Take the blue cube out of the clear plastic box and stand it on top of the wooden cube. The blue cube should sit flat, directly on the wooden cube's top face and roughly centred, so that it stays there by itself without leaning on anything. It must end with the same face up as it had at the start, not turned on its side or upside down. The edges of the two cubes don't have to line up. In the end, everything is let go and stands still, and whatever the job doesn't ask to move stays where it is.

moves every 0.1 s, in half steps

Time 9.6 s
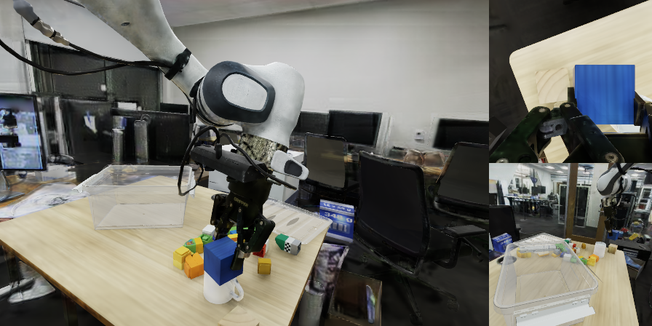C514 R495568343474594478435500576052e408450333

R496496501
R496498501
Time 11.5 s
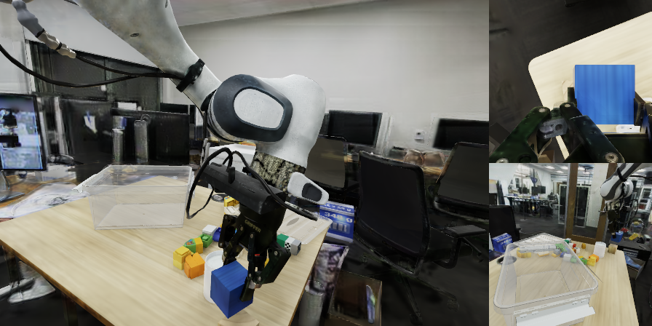C514 R500574332472594479437499577052e414454331

R532564496
R526556499
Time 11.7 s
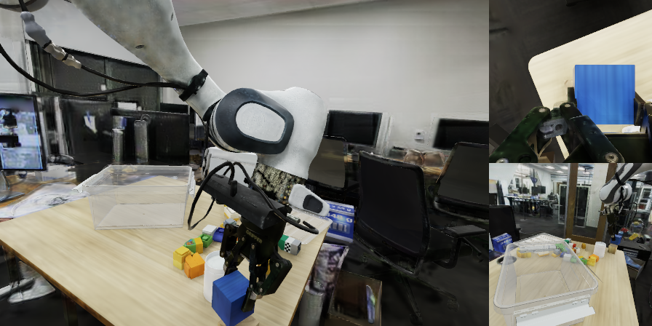C514 R501578332472594478437499577052e416456332

R524544500
R525536501
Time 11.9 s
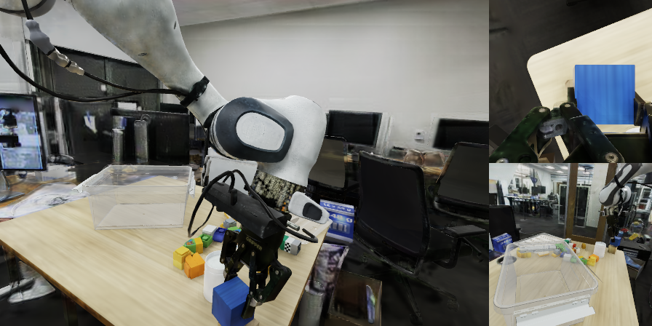C514 R501581332472593478436499577052e417457332

R523526502
R523520502
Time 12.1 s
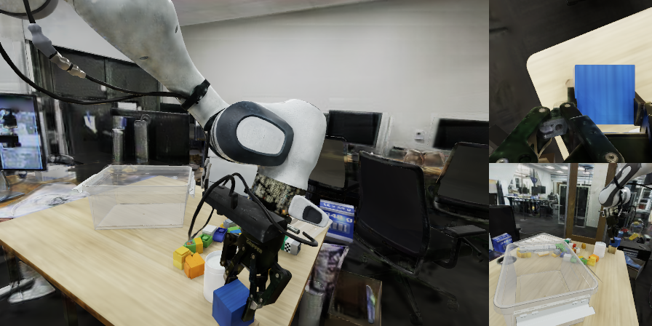C514 R501582332472593478436499577052e418458332

R523516502
R521514502
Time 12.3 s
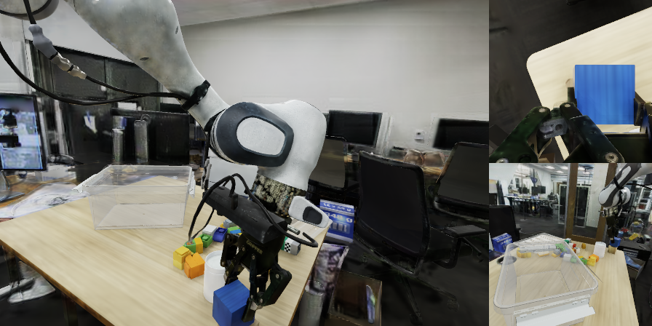C514 R501582332472593478436499577052e418458333

R520514500
R520514500
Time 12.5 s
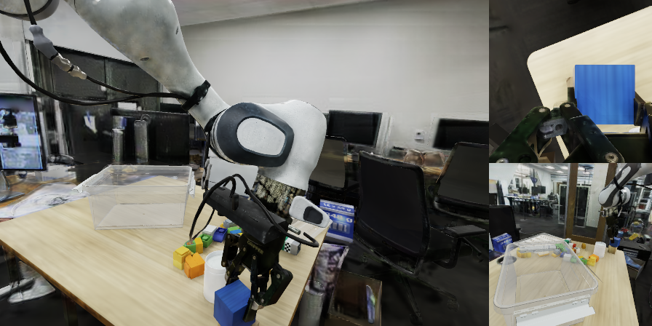C514 R502583332473594478436499577052e418458333

R516512501
R512508500
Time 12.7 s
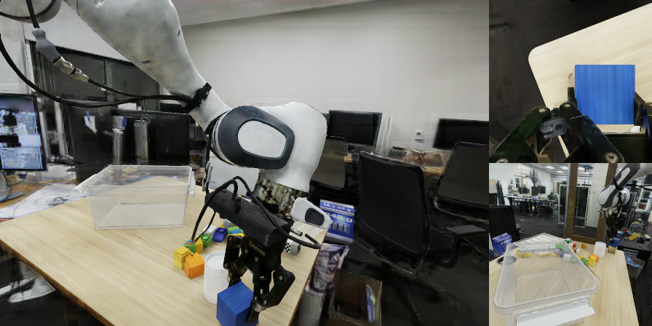C514 R503584332473594478436500577052e418459333

R508504499
R504502497
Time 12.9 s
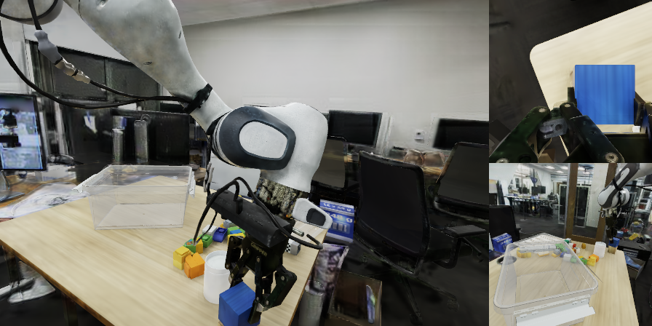C514 R504584332474594478435500576052e419459333

hold
hold
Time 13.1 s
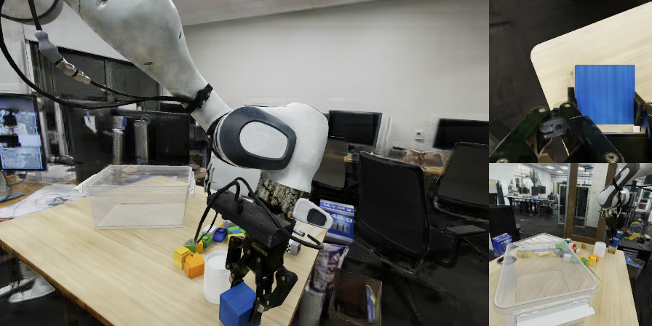C514 R504584332474594478435500576052e419459333

hold
hold
R498502498498500500536
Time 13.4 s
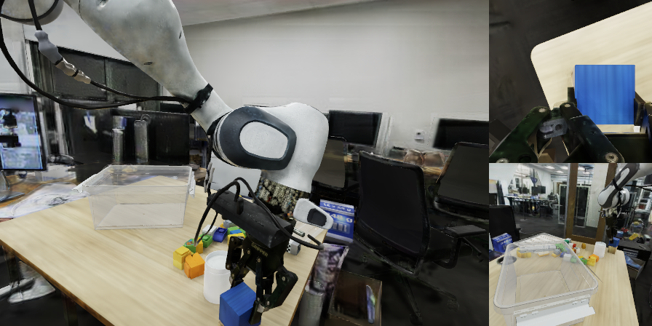C514 R504584332474594478435500576052e419459333

R498500498498500500536
R498502500498500500536
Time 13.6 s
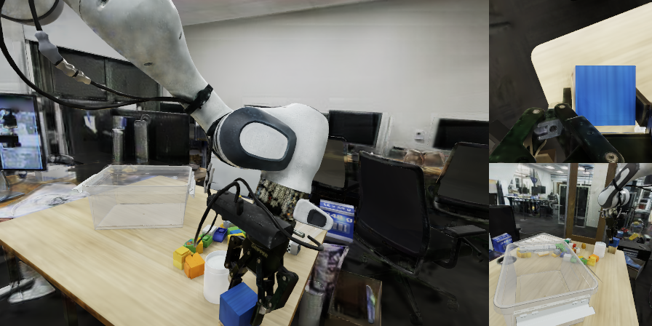C514 R504584332474594478435500576065e419460333

R498500500500500500528
R505476507500500500519
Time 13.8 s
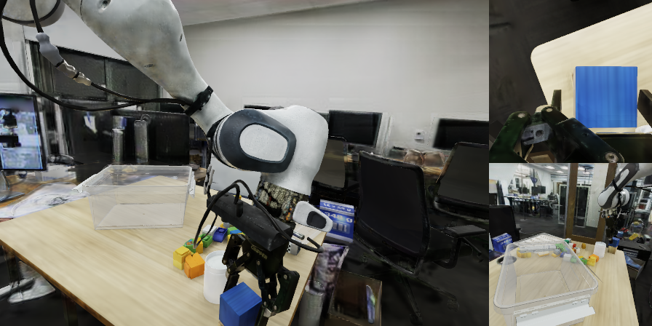C514 R504585332474594478435500576083e419460333

R512452512500500500510
R522412520
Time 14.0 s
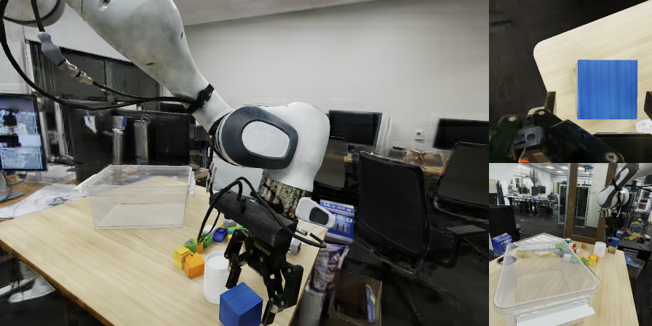C514 R506583333475594478435501576088e419460333

R523378526
R519372527
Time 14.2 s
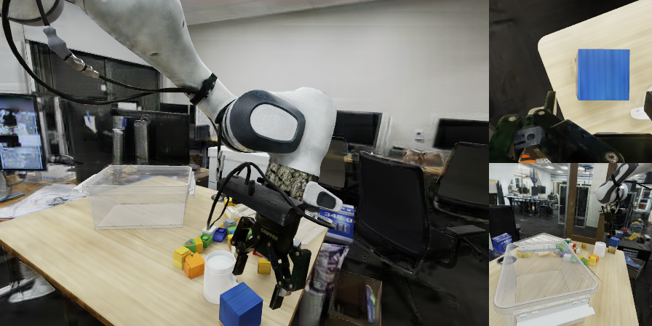C514 R509575335475594478435501576088e418459333

R512382522
R502420512
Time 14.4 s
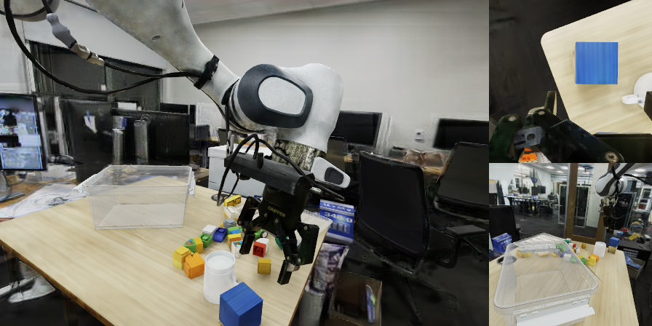C514 R511569337476595478435501576088e417458333

R492454501
R487478496
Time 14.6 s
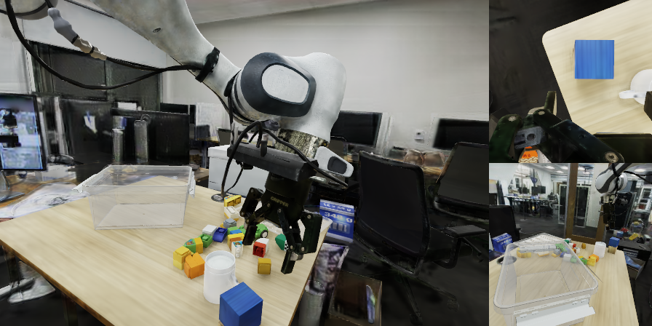C514 R512565338476595478435501576088e417457333

R485488495
R485488495
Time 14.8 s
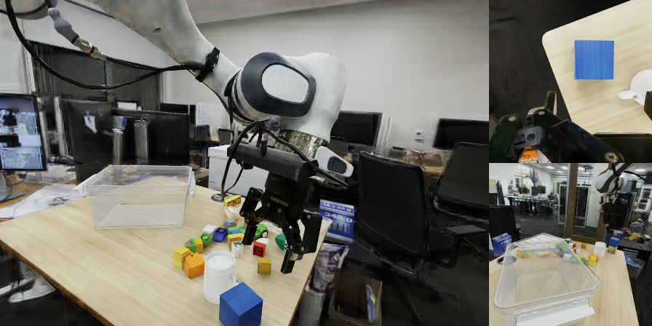C514 R511564338476595478435501576088e417457333

R485488495
R489488496
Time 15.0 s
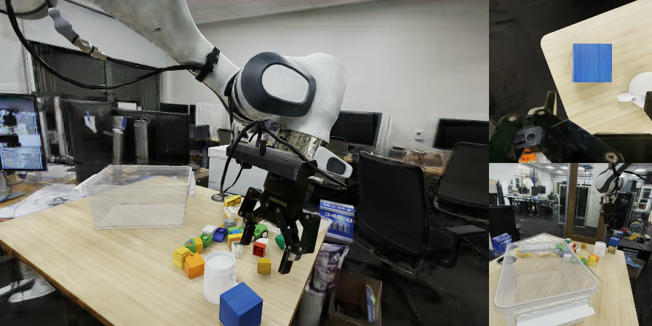C514 R510564338474594478435500576088e417457333

R493488495
R495490497
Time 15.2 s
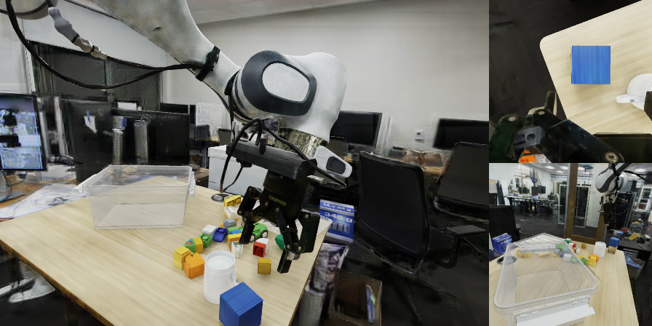C514 R510564337474594478435500576088e417457333

R497492496
R497496496
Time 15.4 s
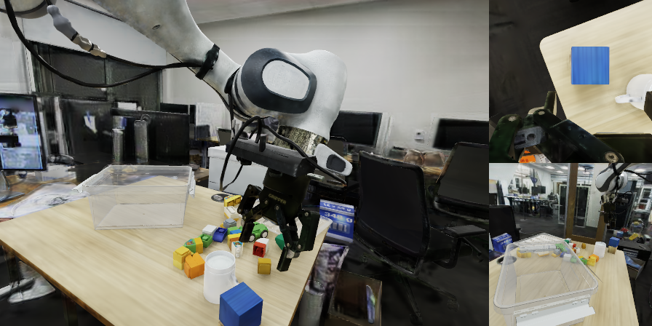C514 R510563337474594478435499576088e417457333

R499500496
R499502496
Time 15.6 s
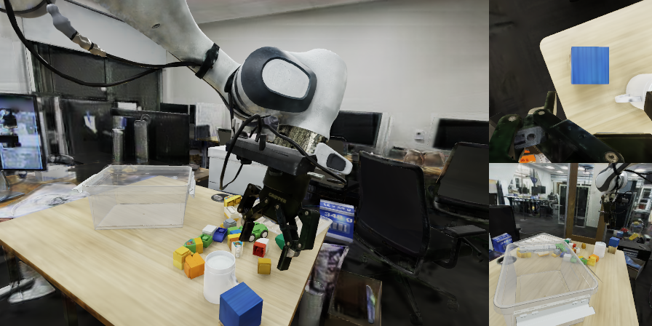C514 R510563338474594478435499576088e417457333

R499502496
R499502496
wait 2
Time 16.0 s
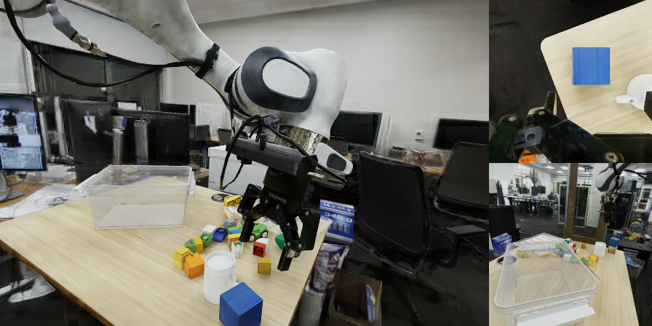C514 R510563337474594478435500576088e417457333

hold
hold
